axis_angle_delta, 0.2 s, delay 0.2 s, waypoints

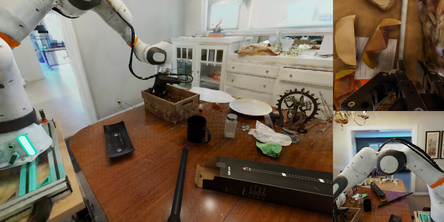R 614 101 45, -26 4 -96, -95 18 26, 23. Camera 134 -689 454, 51 73 -46, 80 -59 -6

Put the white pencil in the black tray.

position: 0.4 0.1 -2.0; rotation: -0.10 -0.99 -0.04 1.2; gripper: 2.3
